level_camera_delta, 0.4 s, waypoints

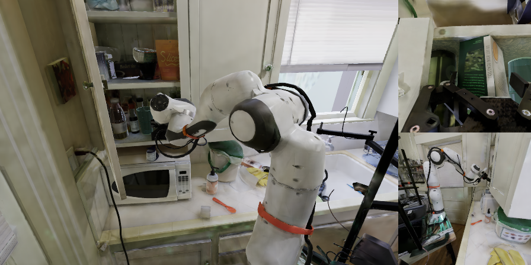R -171 404 955, -8 62 78, -100 0 -10, 88. Camera 824, 0 41 91, 100 0 0

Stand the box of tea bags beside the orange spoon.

R500500499500501499446
